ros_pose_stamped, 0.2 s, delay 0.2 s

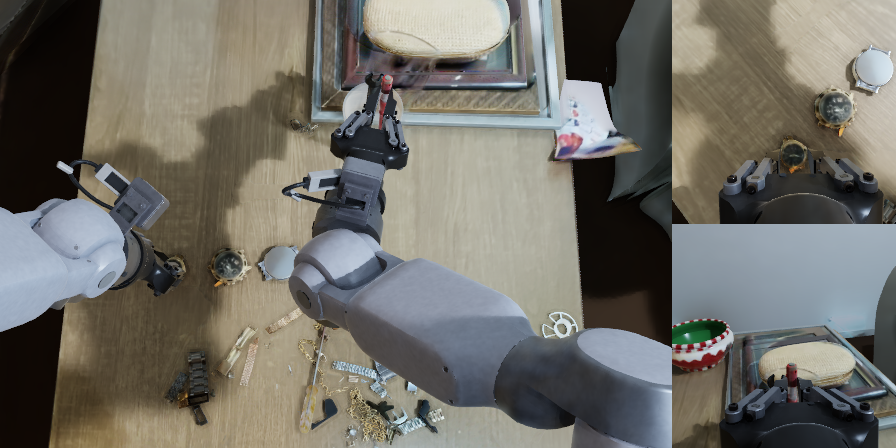R 656 -143 151, 89 -28 -36, -30 -95 0, 12. L 485 146 22, 19 -18 -97, -71 -71 0, 30. Camera 151 -45 1163, 31 -2 -95, -7 -100 0
right_pose: {position: {x: 0.6556, y: -0.1427, z: 0.1508}, orientation: {x: 0.814, y: -0.126, z: 0.561, w: 0.086}}
right_gripper: {position: 0.0117}
left_pose: {position: {x: 0.4847, y: 0.1462, z: 0.0219}, orientation: {x: 0.916, y: -0.380, z: 0.121, w: 0.049}}
left_gripper: {position: 0.0302}

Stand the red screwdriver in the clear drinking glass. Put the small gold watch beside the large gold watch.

right_pose: {position: {x: 0.6543, y: -0.1429, z: 0.1395}, orientation: {x: 0.814, y: -0.127, z: 0.560, w: 0.087}}
right_gripper: {position: 0.0000}
left_pose: {position: {x: 0.4842, y: 0.1463, z: 0.0174}, orientation: {x: 0.916, y: -0.380, z: 0.121, w: 0.049}}
left_gripper: {position: 0.0001}
